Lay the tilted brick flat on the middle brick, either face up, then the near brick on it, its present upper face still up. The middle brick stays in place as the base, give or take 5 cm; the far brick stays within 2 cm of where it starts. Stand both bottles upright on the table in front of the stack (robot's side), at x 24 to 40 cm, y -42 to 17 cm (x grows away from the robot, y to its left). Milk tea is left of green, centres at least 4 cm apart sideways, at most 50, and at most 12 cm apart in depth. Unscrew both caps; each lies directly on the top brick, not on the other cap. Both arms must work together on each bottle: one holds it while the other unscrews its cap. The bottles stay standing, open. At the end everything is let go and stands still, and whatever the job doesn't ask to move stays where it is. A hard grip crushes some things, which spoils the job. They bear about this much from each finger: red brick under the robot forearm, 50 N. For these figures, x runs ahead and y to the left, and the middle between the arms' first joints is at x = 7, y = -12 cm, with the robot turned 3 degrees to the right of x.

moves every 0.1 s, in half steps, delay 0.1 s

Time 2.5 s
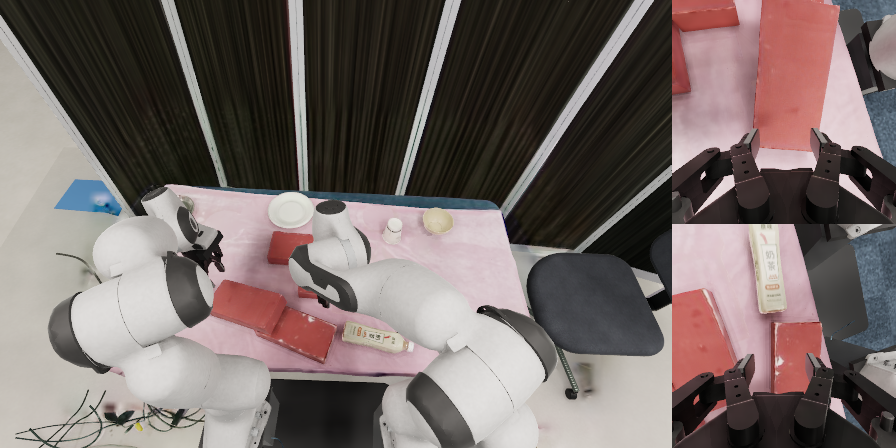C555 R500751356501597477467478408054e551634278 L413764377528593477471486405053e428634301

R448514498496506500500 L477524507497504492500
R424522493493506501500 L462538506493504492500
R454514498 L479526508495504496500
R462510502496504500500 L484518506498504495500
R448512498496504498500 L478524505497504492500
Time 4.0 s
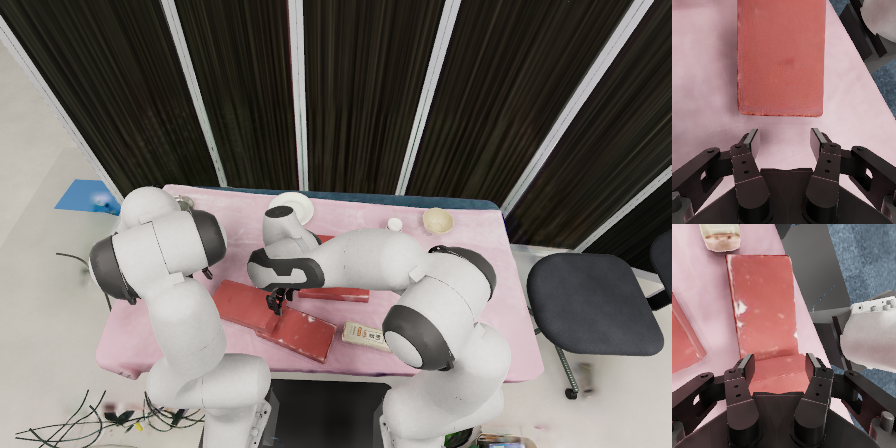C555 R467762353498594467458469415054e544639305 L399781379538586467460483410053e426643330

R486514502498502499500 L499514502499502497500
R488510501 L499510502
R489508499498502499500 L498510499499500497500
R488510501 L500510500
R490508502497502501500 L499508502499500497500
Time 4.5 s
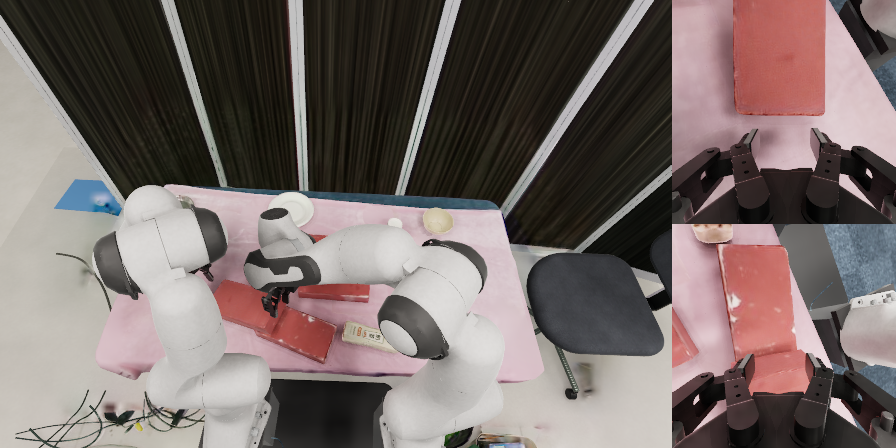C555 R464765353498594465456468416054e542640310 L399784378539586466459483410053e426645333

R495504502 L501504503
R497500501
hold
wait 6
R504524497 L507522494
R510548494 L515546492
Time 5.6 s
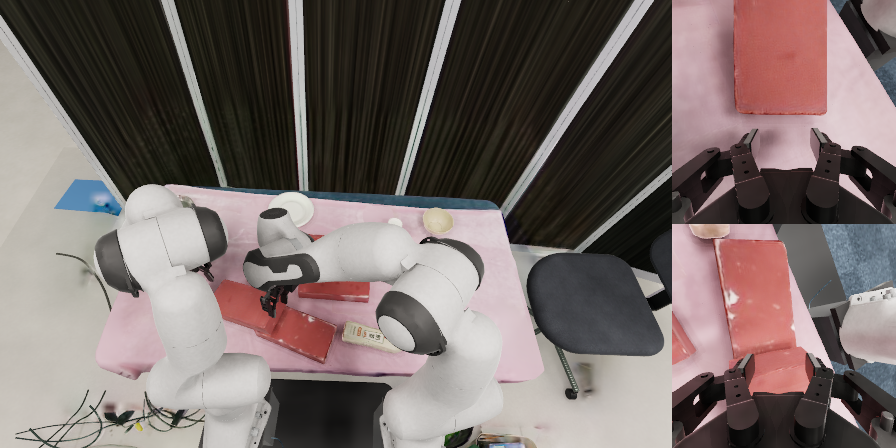C555 R463766353497593464456467417054e542642312 L399785379540585466459484410053e425646335

R510564494 L521560488
R507558499 L523554489
R493530506 L522522491
R485512508 L520500492
R483500508 L514490493
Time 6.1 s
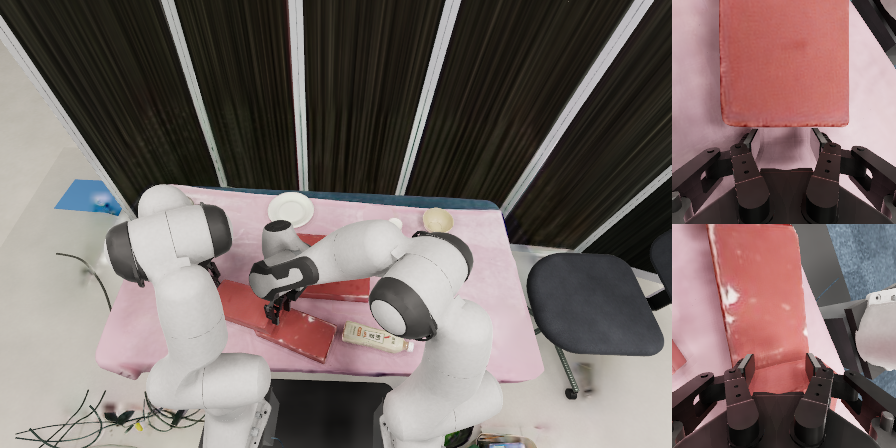C555 R463778352497593464456466417054e540645318 L404796376540585466458483411053e426649340

R486502507 L514492493
R488502507 L513494491
R488498507 L514492493
R490478511501498503500 L515472492495496497500
R496460514498496504500 L517454488494494499500
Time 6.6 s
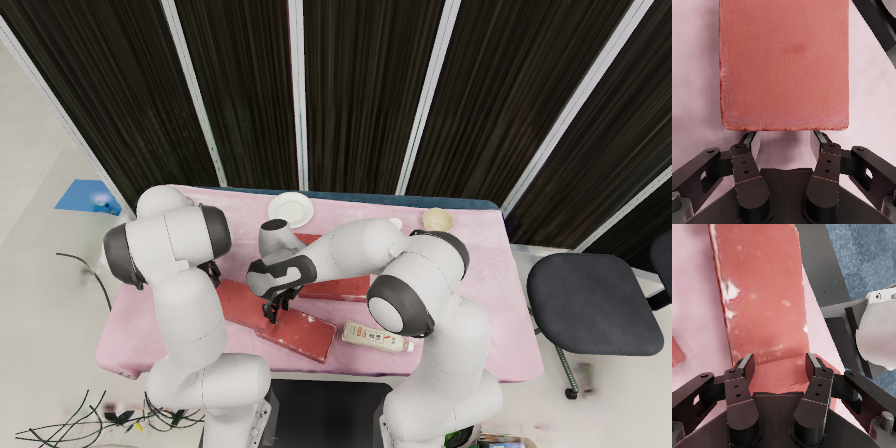C555 R462778353499593463457466417054e539646319 L404795376539586467459484410053e427647337

R510442529498494508500 L529432496494492504500
R525442536498492513500 L541426502494490508500
R542468542500492513500 L556446509494490508500
R544490538500494513500 L561466511497492507500
R529504527502496510500 L550486506497494505500
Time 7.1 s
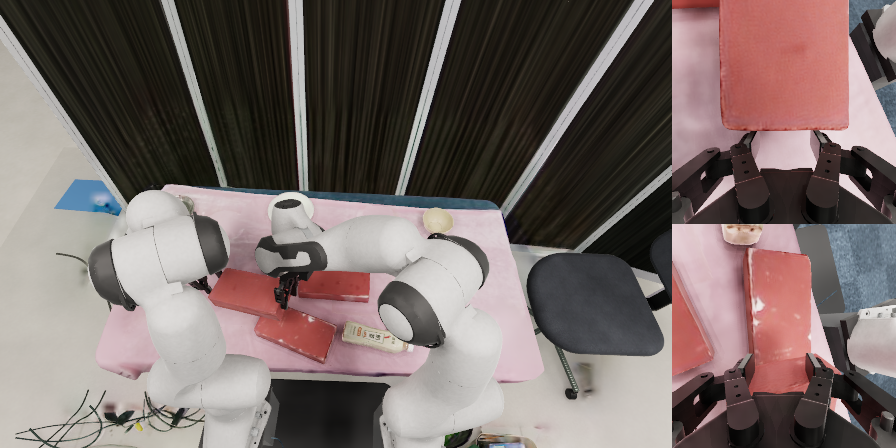C555 R471767360496592461465462414054e544642314 L411780379537587467467479408053e429641325

R531506528504498511500 L553488510499494506500
R537508529505498513500 L558490512498494508500
R535510525503498512500 L559492510499496506500
R537512524502498510500 L560494509501496507500
R537510524505496509500 L559494506501494507500
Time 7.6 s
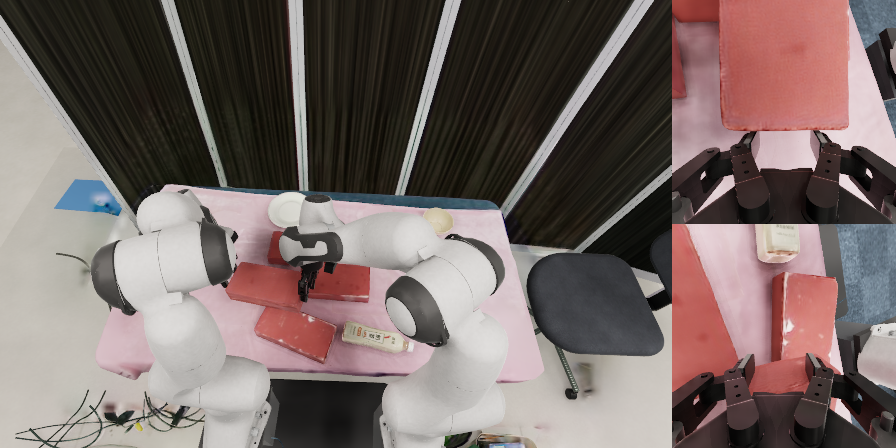C555 R484769367490592461472460413054e548641314 L422778383531590469472477407053e432639321

R534510521505498509500 L557492505502496505500
R540508519505498509500 L564492506500496504500
R539504521505496509500 L564492506502492505500
R538502518503498508500 L563492503502494505500
R542502518503498508500 L567492503501496503500
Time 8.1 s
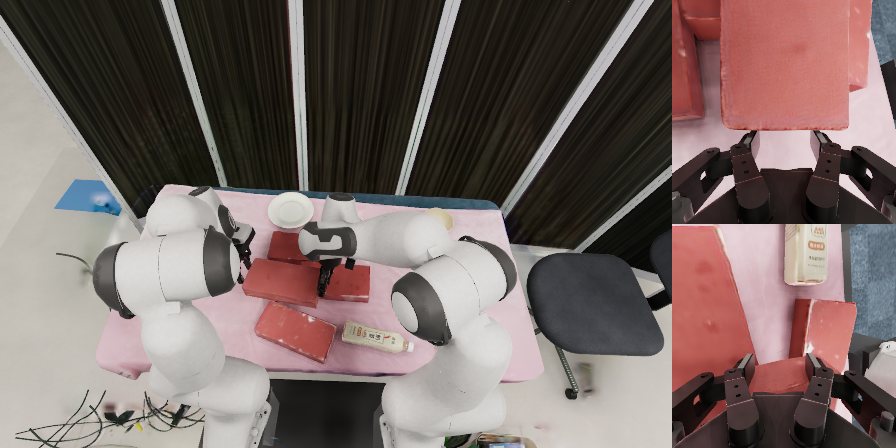C555 R498772373486592463478461411054e551640313 L434777386527592472478478405053e434637318

R542500518503496508500 L565490502501494503500
R536498517504498506500 L562490505501494503500
R541500517504498506500 L565490502503494504500
R542500518504496506500 L567494503501494503500
R539498516505496504500 L563492503
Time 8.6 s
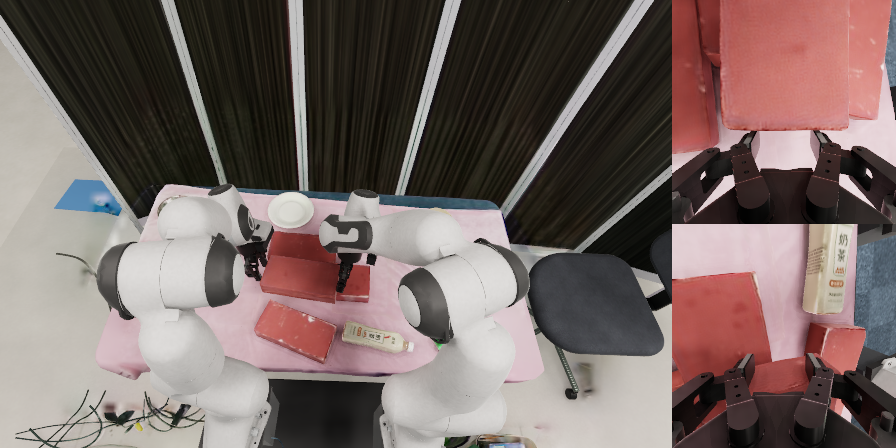C555 R511773377483592464483462409054e555640313 L448775388524594475483479404053e437637316

R542500520503496504500 L566494505502494501500
R541502522503496504500 L565496508504492502500
R537502520503496504500 L564498506
R539508521502496505500 L564502506502494501500
R534512523503494504500 L557506510502492501500
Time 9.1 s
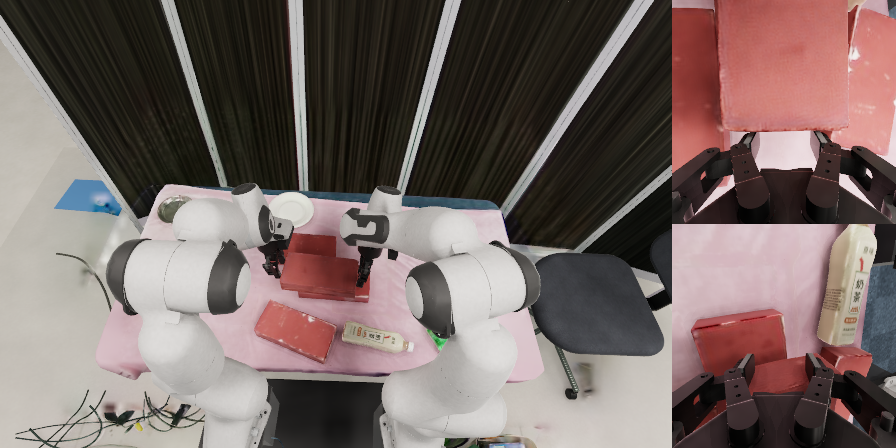C555 R526774382482592466488463408054e558640314 L462775390523595478487481403053e440637315

R533512524 L559508510
R525516521501496503500 L550512506502494501500
R510516516503496504500 L535514506502492501500
R505516513503496504500 L530514501
R506514510 L531510499500496500500
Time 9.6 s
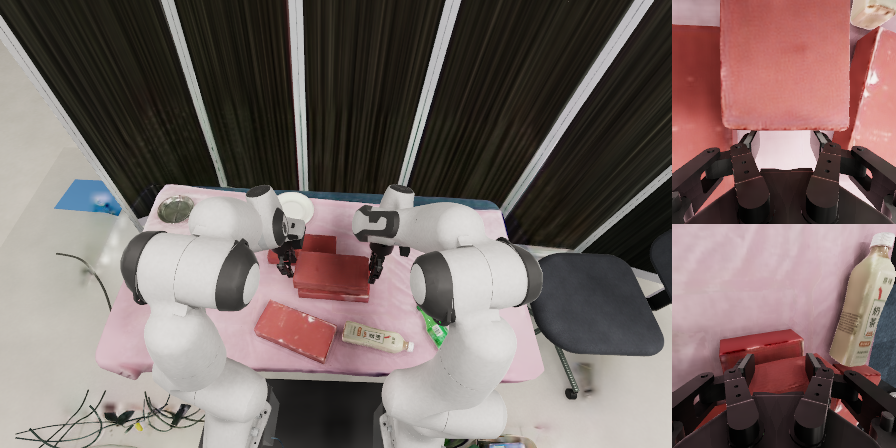C555 R535778387482593467492465407054e561642318 L471778393522596481492482402053e443638318

R502510510502498501500 L526508501
R494510508 L520508500
R489512504 L516510499501498498500
R488514501499498502500 L514512498
R488514503 L514512498503498499500
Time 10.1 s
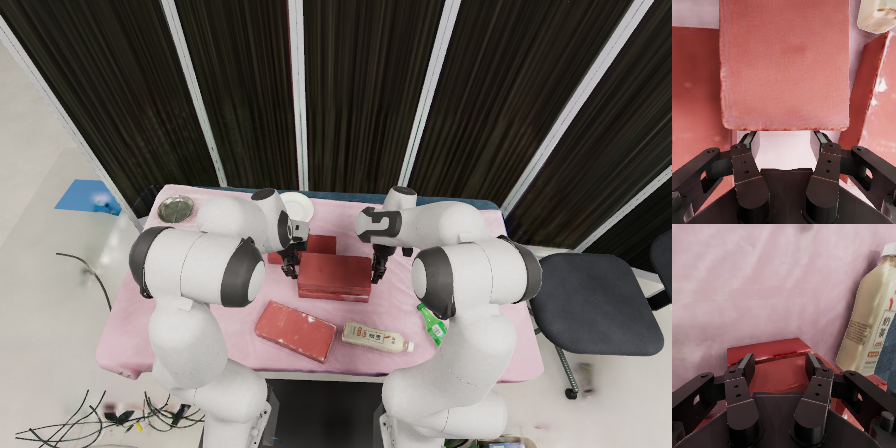C555 R538781389483593467494466406054e562643321 L473781393523596481493482402053e445639321

R489510504 L514510498
R488504501 L514504498
R487500500 L514500498
R487500500 L513500500
R487500500 L513500500
R487500500 L513500500
R487500500 L513500500
R487500500 L513500500
R487500500 L513500500
R507492499 L500496500
R528484498 L487494500
R536472480500504500490 L476486500
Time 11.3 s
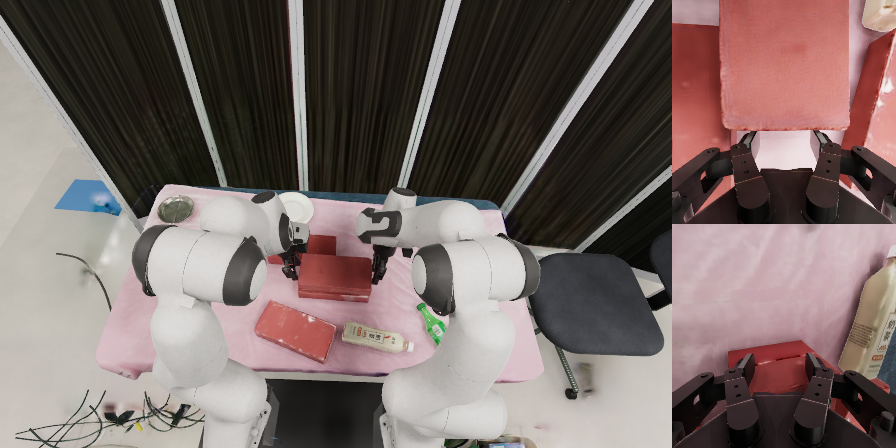C555 R539782389483593467495465406054e563644321 L473782393523596482494483402053e445639321

R537468460500508496490 L468478498
R515480436500510496484 L471478491497504501500
R503490428500510496491 L475484484495506502500
R499498427502510496493 L475488482495506502500
R500498458502506496500 L485490489
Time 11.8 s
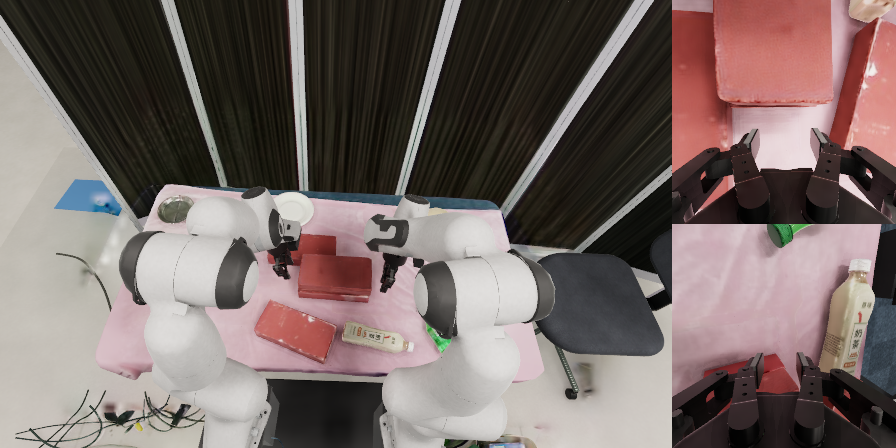C555 R544777376483593467486465407035e561638309 L466778391522595479492480402053e442638318

R492498456502504496492 L483496479499504502500
R485500447500508496492 L476502467497508501500
R482502425502510496494 L468504460496508503500
R487498452504504497500 L477498478
R479500461501504498491 L482500476497506501500
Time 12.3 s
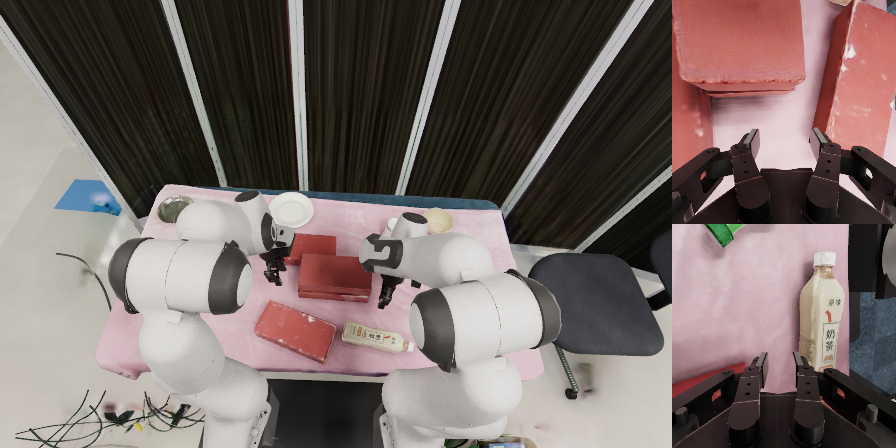C555 R542777362484594469479466408027e557635297 L461778385520595476487478403053e440637315

R468500456501508498491 L480506468496510500500
R459500436502508496493 L468508460495510502500
R476498458504504497500 L478502476
R469498468501504498491 L482500478497506501500
R458498467500506500491 L476500471497508501500
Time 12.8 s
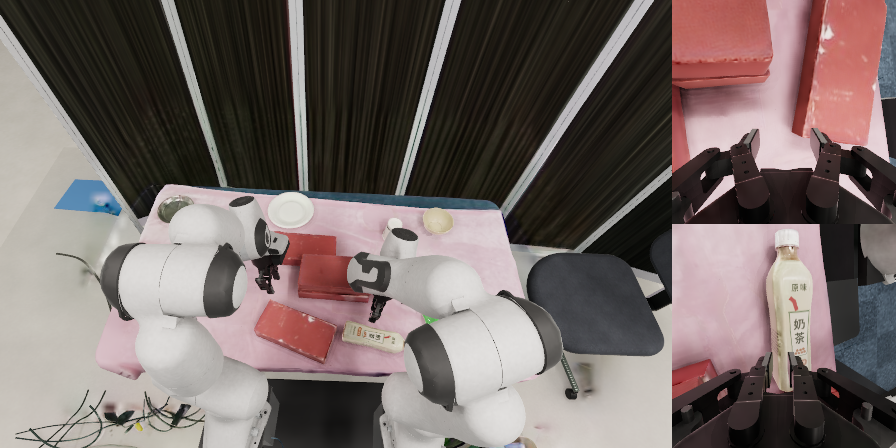C555 R534777351484594470474467409017e553634286 L456779378518594471481475405053e438636313

R444496449501504498493 L465502461495508502500
R466494464 L476498475497506501500
R473496469501504498495 L481498480497506501500
R462498464500506500495 L477498474497508501500
R444498449 L467498462496508503500
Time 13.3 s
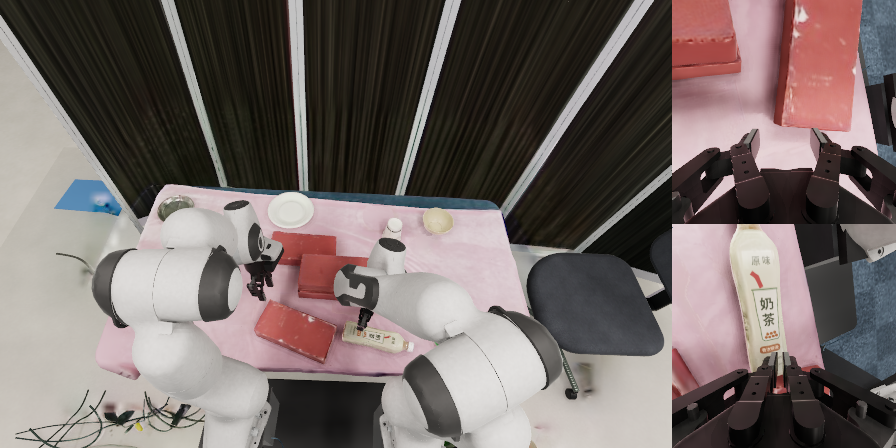C555 R523776342483594471470467411005e552634278 L450780371515593467475471408053e437635310

R465498466 L477496474
R473504472500504500500 L484500477497506501500
R473510469 L485504475497506501500
R465512461 L482506474497506501500
R473510469501502498497 L483502479
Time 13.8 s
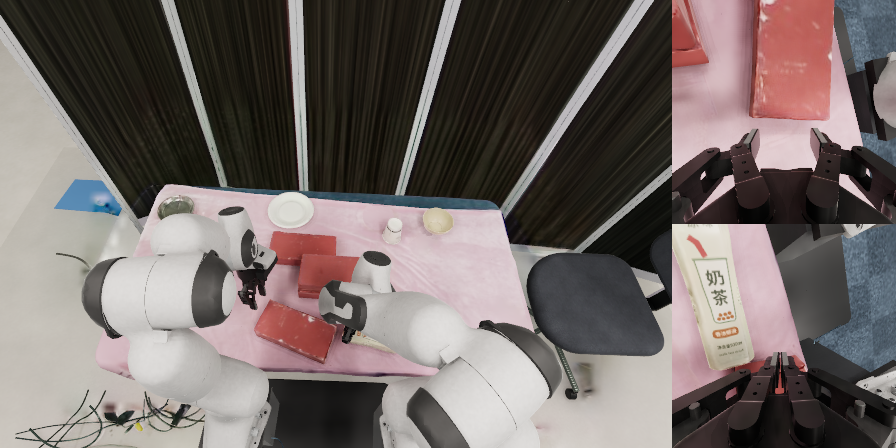C555 R512777332482594471468466411004e551634272 L444780364513592463470468410053e435635307

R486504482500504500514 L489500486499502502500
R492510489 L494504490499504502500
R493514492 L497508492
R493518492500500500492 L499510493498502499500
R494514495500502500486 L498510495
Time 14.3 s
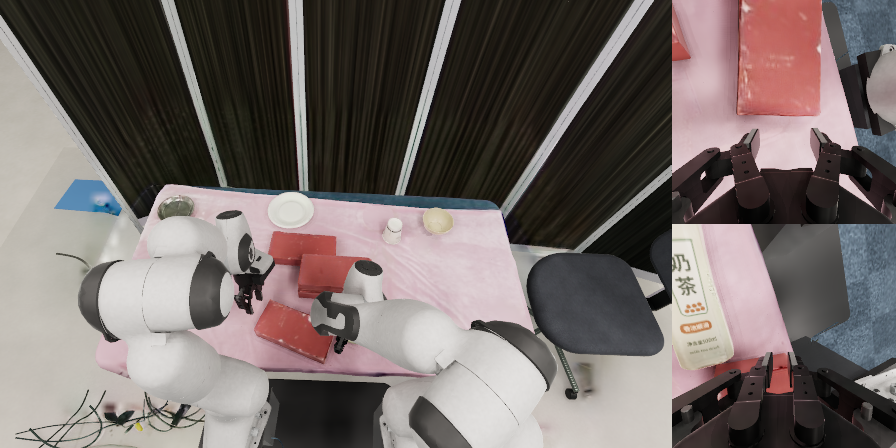C555 R508779328482594471467466412016e551634272 L442781361511592461468467411053e434634306

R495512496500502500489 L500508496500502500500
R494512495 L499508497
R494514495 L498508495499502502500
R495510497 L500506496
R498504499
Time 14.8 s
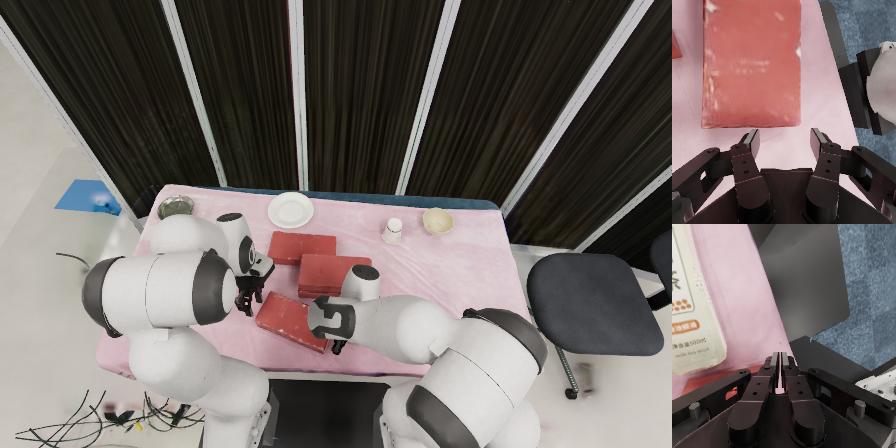C555 R506782327482594470466466412004e550634276 L442783360511591460467466412053e435635308

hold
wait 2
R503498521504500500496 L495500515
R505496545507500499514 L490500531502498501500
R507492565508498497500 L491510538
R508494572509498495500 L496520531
